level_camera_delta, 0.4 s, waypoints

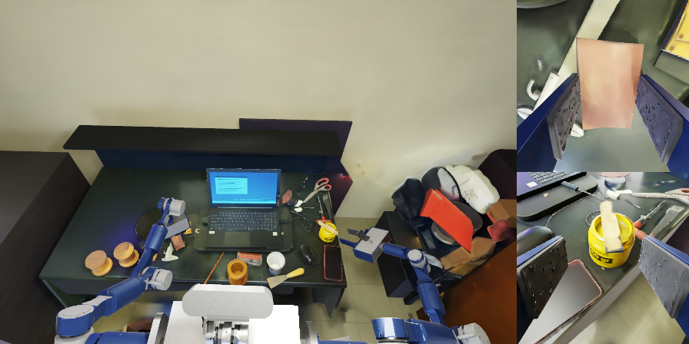R 417 1118 645, -56 57 60, 70 -5 71, 57. L -382 1211 669, -1 100 1, 86 0 51, 44. Camera 1245, 1 73 68, 100 -1 0

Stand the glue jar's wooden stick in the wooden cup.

R503503527497489504487 L500501500500500500511
